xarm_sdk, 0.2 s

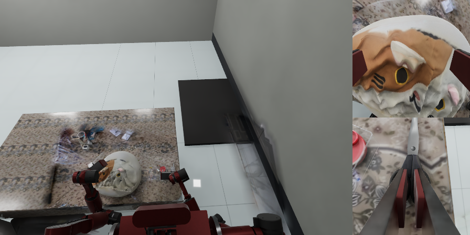R 489 -46 27, 51 -3 -86, -5 -100 1, 7. L 465 423 222, 54 1 -84, 51 -80 32, 92. Camera -79 -33 1310, 66 -4 -75, -7 -100 0
right.set_servo_cartesian([488.9, -46.1, 27.1, 179.7, -30.6, -2.9])
right.set_gripper_position(65)
left.set_servo_cartesian([464.5, 422.6, 222.5, 158.9, -26.0, 42.0])
left.set_gripper_position(846)

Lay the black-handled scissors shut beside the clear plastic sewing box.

right.set_servo_cartesian([489.5, -45.0, 26.3, 179.6, -30.5, -2.8])
right.set_gripper_position(0)
left.set_servo_cartesian([464.4, 422.6, 222.3, 158.9, -25.9, 41.9])
